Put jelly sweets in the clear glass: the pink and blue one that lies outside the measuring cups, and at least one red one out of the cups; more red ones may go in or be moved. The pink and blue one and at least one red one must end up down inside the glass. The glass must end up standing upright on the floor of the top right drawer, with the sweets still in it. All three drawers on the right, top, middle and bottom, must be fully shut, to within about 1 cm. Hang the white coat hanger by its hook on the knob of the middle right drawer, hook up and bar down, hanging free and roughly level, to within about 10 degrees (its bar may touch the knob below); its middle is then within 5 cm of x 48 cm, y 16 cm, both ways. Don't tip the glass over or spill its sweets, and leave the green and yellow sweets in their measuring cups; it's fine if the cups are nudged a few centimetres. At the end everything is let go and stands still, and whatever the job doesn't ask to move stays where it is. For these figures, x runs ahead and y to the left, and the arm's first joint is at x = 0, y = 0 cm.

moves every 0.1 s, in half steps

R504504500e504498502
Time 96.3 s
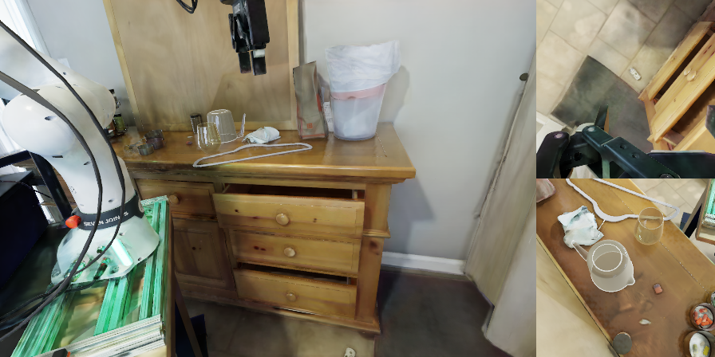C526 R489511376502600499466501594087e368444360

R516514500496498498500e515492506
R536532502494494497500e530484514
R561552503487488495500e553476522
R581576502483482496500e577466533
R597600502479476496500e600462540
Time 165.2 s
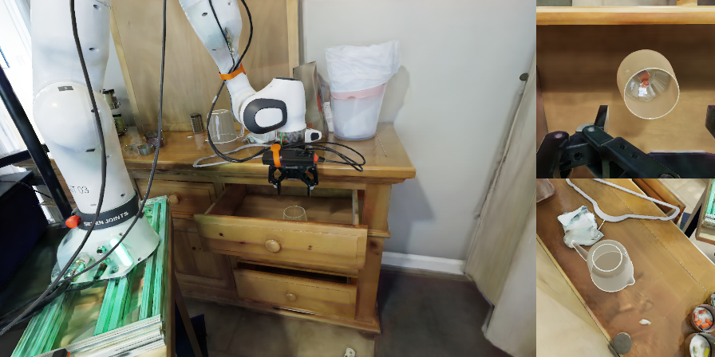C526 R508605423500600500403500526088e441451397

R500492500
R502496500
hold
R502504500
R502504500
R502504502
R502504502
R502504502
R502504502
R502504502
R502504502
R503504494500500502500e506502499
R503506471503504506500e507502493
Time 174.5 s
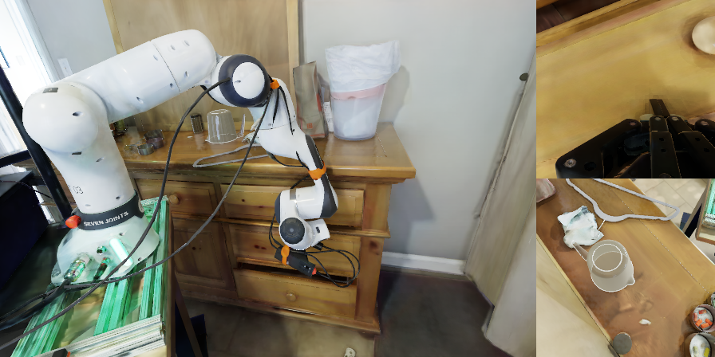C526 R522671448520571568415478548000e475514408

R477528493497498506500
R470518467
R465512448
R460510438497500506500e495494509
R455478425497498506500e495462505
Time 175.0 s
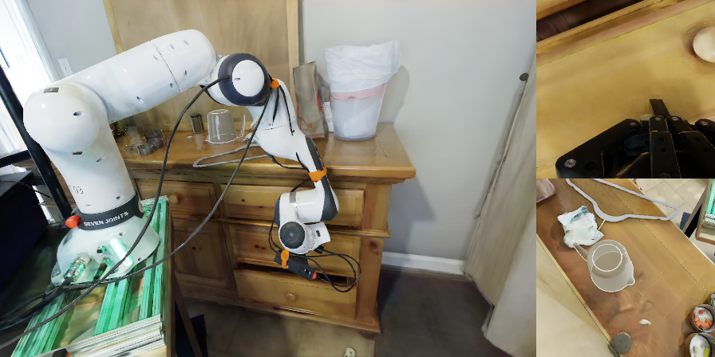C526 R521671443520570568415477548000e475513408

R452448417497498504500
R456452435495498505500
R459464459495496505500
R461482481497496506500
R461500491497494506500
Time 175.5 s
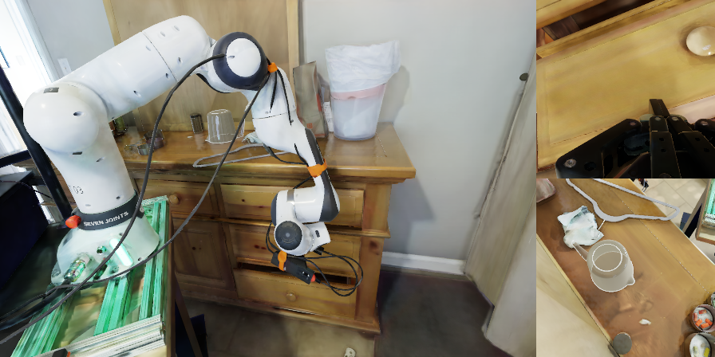C526 R520664435522570568416478550000e475506407

R461510491497494506500
R463514490495494507500
R469514494495494505500
R481510496497496504500
R492506499
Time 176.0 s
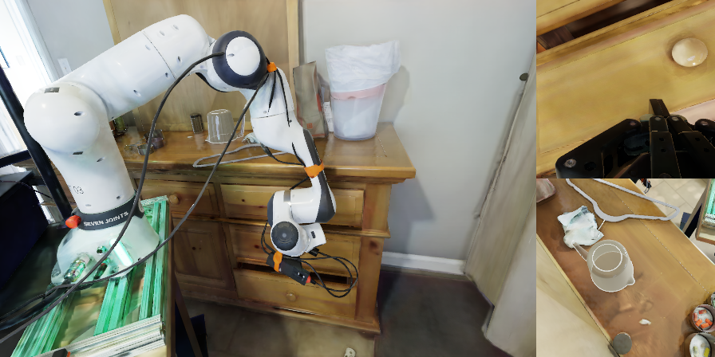C526 R515665434518571568415476548000e474505407

R500504498
R504504498
R504504498
R504504498
R504504500
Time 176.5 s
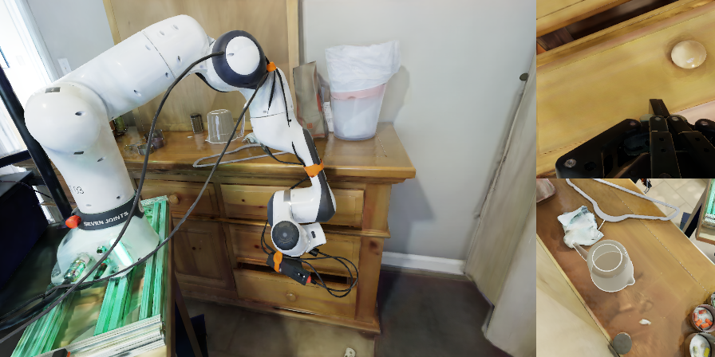C526 R515665434518572567415476548000e474505408

R502504500
R502504502
R502504502
R502504502
R502504502
R497462494497510510500
R492420487495522523500
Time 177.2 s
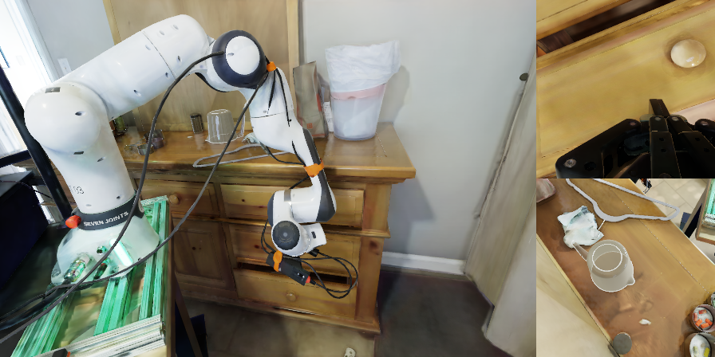C526 R515664434517572567418474550000e473503408

R485380480490530533500
R479344478488536538500
R471326477488538538500
R468360484493528527500
R462364483493528527500
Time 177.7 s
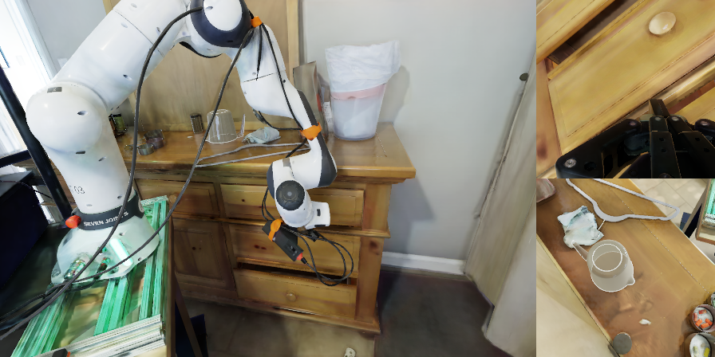C526 R516643431514580559436462567000e467483406

R457368479494530531500
R455360477492536537500
R458348483490538537500
R456340489490540535500
R455342495488542534500
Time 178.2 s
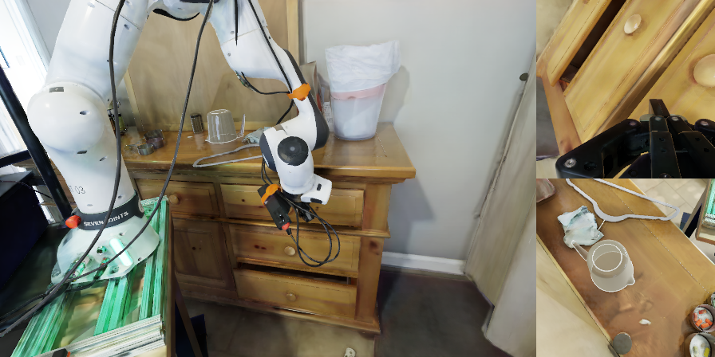C526 R513622428507586551462455581000e456465401

R452346500488542534500
R452354504488544532500
R452360504486544532500
R454366506486546530500
R455370508484546530500
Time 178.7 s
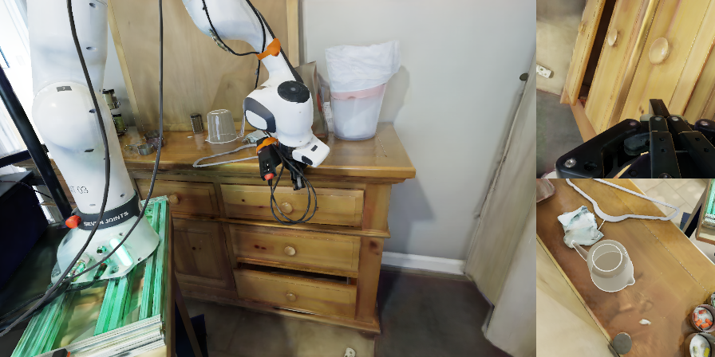C526 R510598431501591541494459591000e439449394

R455372510483546528500
R453374510483548528500
R450378518485548528500
R445382525488548530500
R442392539487548528500
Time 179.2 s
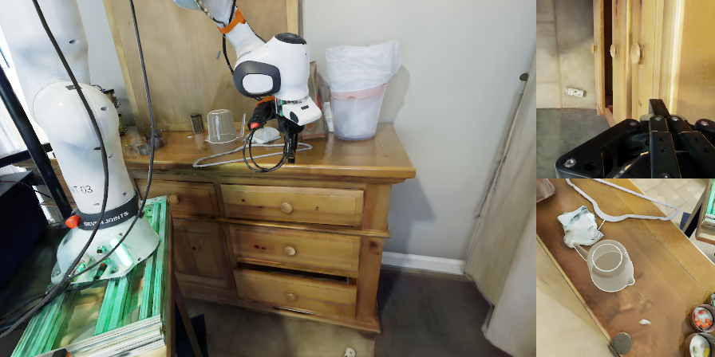C526 R507577436498596529527473592000e425440384

R440402550485548526500
R441420562485544522514
R446432571484540518506
R452448568484534514500
R454460570483532512506
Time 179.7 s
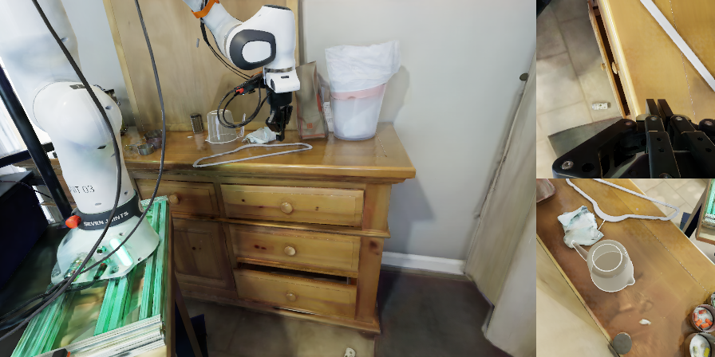C526 R500564449496598521553484583007e418438380

R456466572483530510511
R457470576481530508509
R467478556485522508500
R467486558483522506500
R467494560483524506500
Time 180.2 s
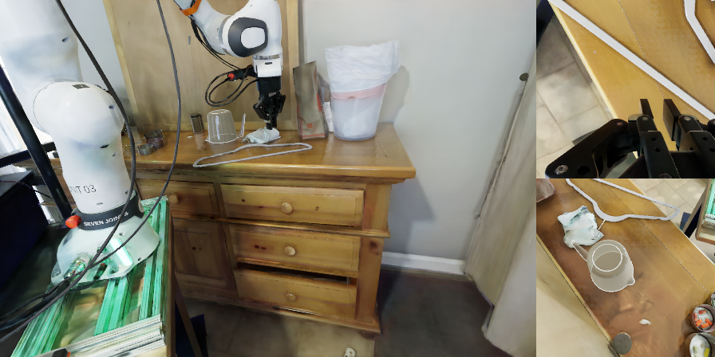C526 R493558462498599514567491574017e417438383

R462496571479528507500
R455502580479530507500
R454506584476532505500
R455512580478532505500
R457518578478532503500
